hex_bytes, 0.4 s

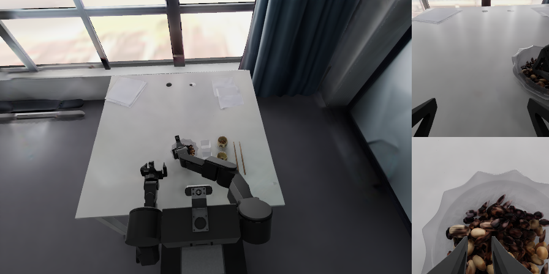R -166 1263 725, -18 81 56, 95 -1 32, 26. L -299 1195 592, -6 34 94, 100 3 5, 99. Camera 1321, 0 83 55, 100 0 0

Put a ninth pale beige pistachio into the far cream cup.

7E77F4889800800800BAF800800800800800800021
